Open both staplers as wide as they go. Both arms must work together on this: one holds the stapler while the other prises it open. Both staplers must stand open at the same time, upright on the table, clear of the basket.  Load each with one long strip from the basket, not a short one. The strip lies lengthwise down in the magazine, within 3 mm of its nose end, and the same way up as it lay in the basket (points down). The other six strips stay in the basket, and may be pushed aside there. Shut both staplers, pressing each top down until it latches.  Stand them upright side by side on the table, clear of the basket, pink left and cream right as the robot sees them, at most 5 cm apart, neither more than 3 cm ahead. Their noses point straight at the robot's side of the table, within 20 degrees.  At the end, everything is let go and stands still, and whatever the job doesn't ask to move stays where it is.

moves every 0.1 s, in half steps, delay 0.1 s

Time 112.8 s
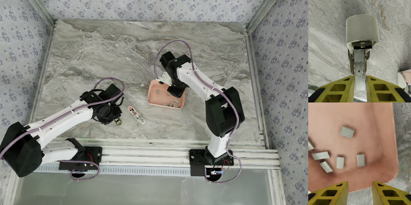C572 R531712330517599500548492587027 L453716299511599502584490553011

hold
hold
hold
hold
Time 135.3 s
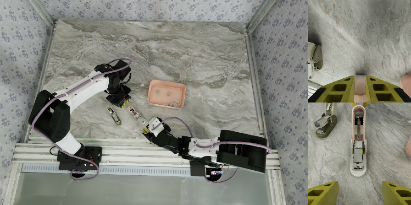C572 R492719292438552559568498573050 L465715314519596481567501574010

R496496498
hold
hold
hold
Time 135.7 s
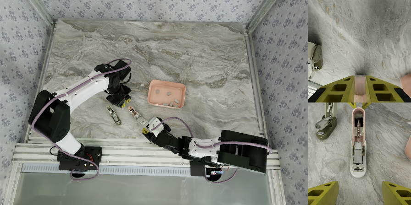C572 R492719292438551559568499573050 L465715314519596481567501574010

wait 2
R488510507
R478516514
R475518514
R471514515
R471506515500498507500
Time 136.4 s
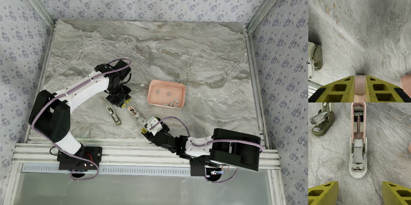C572 R491722293439553559569497573050 L465715314519596481567501574010

R469504516500498507500
R471504512500496507500
R473500508501496504500
R475504507501496504500
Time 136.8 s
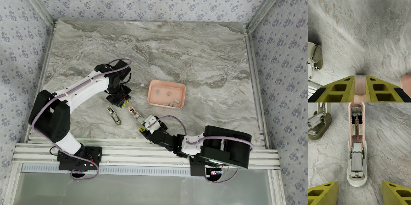C572 R488723295440552560570498571050 L465715314519596481567501574010

R476504508501494504500
R477510510
R480506507
R482502503501494502500
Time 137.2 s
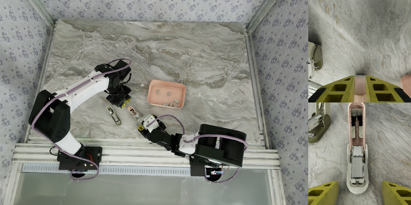C572 R487724297440552561570499571050 L465715314519596481567501574010

R484500499501494502500
R487502500500494500500
R487504500500494500500
R489504499500494500500
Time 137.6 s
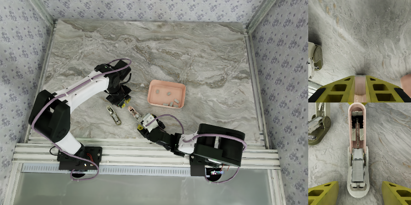C572 R486723297439551561570499571050 L465715314519596481567501574010

R492506499
R494502499
R496500501
R496498501
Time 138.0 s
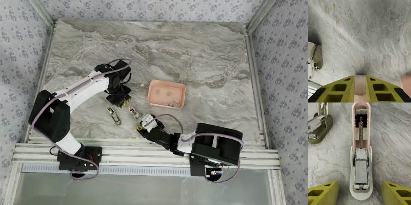C572 R485724296438552559569499573050 L465715314519596481567501574010

hold
hold
hold
hold
R503500500500500500460 L499496498
